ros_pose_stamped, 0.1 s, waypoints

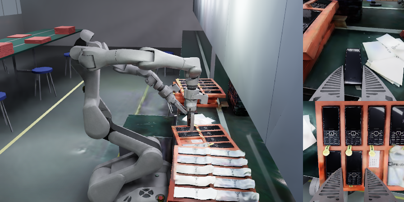R 326 -177 75, 0 0 -100, 3 -100 0, 63. L 357 205 22, 70 -2 -71, -2 -100 0, 53. Base. Camera 11 -1741 815, 5 94 -34, 100 -5 0
right_pose: {position: {x: 0.3262, y: -0.1769, z: 0.0751}, orientation: {x: 1.000, y: 0.017, z: 0.002, w: 0.000}}
right_gripper: {position: 0.0633}
left_pose: {position: {x: 0.3566, y: 0.2052, z: 0.0223}, orientation: {x: 0.926, y: -0.010, z: 0.378, w: 0.005}}
left_gripper: {position: 0.0529}
base: {forward: 0.0000, left: 0.0000, turn_left: 0.000}

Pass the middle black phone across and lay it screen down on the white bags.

right_pose: {position: {x: 0.3229, y: -0.1772, z: 0.0733}, orientation: {x: 1.000, y: 0.019, z: 0.001, w: -0.002}}
right_gripper: {position: 0.0651}
left_pose: {position: {x: 0.3562, y: 0.2047, z: 0.0201}, orientation: {x: 0.926, y: -0.011, z: 0.378, w: 0.005}}
left_gripper: {position: 0.0457}
base: {forward: -0.0001, left: 0.0001, turn_left: 0.000}
